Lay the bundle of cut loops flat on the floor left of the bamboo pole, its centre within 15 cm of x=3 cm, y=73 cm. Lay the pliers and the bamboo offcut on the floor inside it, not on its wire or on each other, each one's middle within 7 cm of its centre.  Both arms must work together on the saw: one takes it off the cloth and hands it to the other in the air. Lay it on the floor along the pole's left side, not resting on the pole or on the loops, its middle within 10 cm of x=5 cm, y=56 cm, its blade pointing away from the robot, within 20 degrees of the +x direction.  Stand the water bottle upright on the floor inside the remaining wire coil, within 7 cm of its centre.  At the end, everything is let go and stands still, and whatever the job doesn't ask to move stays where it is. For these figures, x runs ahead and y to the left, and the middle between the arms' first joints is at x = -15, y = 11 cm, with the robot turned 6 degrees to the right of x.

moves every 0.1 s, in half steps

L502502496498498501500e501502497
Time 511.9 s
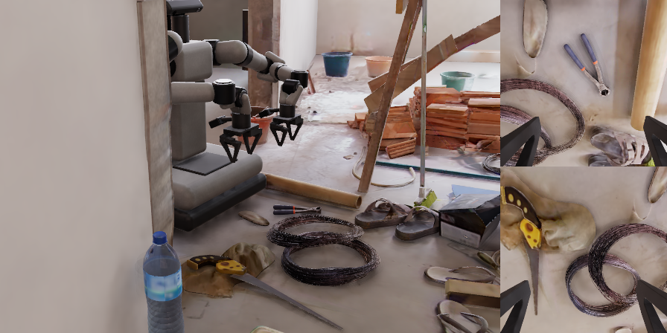C520 R491635644500600501555499584089e409577629 L531648724499600498553502585089e513592807

R502496503 L511510488496488505500e503506493
R502496503 L521522474493476512500e506516484
L533534459491466516500e509524474
L537542444490462517500e513528462
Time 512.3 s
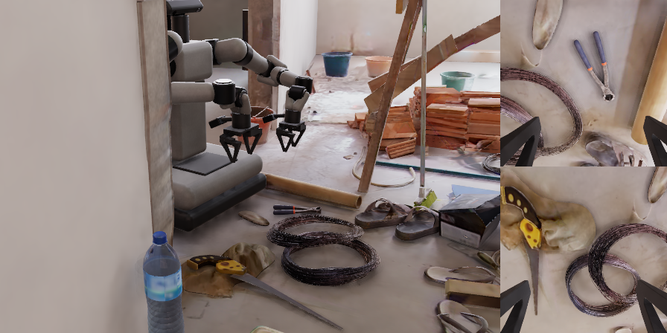C520 R491635644500600501555499584089e409577629 L534654718491599494538509592089e514595803

L536552432491458518500e516530453
L535566426492456517500e520528443
L530576422496458515500e520526433
L524584421499462510500e522520425
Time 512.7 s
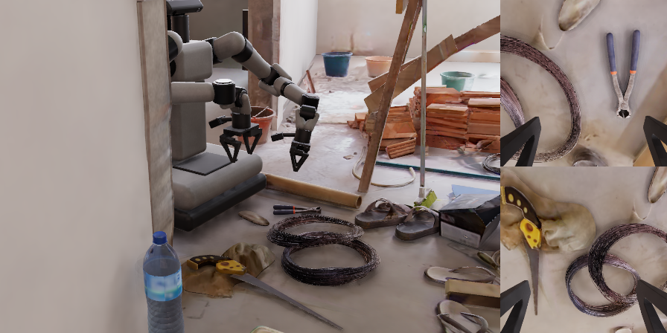C520 R491635644500600501555499584089e409577629 L539670705481597487508514599089e517600792

L519588424505468504500e522514418
L516588431508474494500e521506413
L521582442510480486500e519498413
L528572455511486481500e516492417
